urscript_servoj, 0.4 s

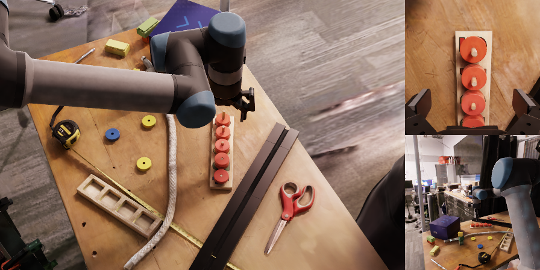R joints -206 -62 84 -111 -90 -75, 652 -169 93, -1 0 -100, 75 -66 -1, 85. Camera 81 -807 1181, 37 46 -81, 78 -62 0
servoj([-3.5936, -1.0885, 1.4659, -1.9426, -1.5745, -1.3015])
rq_move(0)

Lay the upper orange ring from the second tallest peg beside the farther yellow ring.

servoj([-3.5934, -1.0774, 1.4751, -1.9630, -1.5745, -1.3012])
rq_move(87)
